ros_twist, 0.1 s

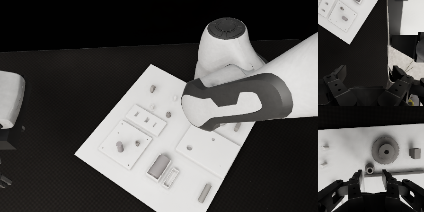R 541 -132 59, -1 -2 -100, -61 -79 2, 38. L 327 246 321, 0 -1 -100, -100 0 0, 85. Camera 156 5 771, 50 -1 -87, -2 -100 0

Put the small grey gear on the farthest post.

right_twist: {linear: {x: 0.000, y: 0.000, z: 0.000}, angular: {x: -0.03, y: 0.00, z: 0.03}}
right_gripper: {position: 0.038}
left_twist: {linear: {x: 0.000, y: 0.000, z: 0.000}, angular: {x: 0.00, y: 0.00, z: 0.00}}
left_gripper: {position: 0.085}
